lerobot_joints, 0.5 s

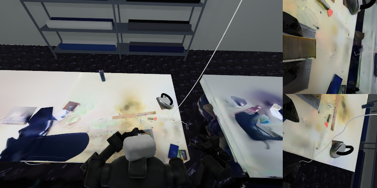R joints 21 -26 -71 -151 4 73 96, 275 -447 258, 76 30 -57, 39 -92 3, 92. L joints -7 28 -35 -136 7 60 -35, 343 -68 60, 26 -79 -56, -95 -31 -1, 57. Camera -61 -7 1185, 64 -1 -77, 1 -100 2
{"right_j1.pos": 21.3, "right_j2.pos": -25.5, "right_j3.pos": -71.2, "right_j4.pos": -151.0, "right_j5.pos": 4.0, "right_j6.pos": 73.5, "right_j7.pos": 96.3, "right_grip.pos": 100, "left_j1.pos": -7.4, "left_j2.pos": 28.3, "left_j3.pos": -34.5, "left_j4.pos": -136.5, "left_j5.pos": 7.0, "left_j6.pos": 60.2, "left_j7.pos": -34.6, "left_grip.pos": 62}

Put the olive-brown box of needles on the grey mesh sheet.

{"right_j1.pos": 21.3, "right_j2.pos": -25.5, "right_j3.pos": -71.2, "right_j4.pos": -151.0, "right_j5.pos": 4.0, "right_j6.pos": 73.5, "right_j7.pos": 96.3, "right_grip.pos": 100, "left_j1.pos": 1.1, "left_j2.pos": 32.9, "left_j3.pos": -39.1, "left_j4.pos": -137.8, "left_j5.pos": 4.3, "left_j6.pos": 51.4, "left_j7.pos": -31.5, "left_grip.pos": 17}
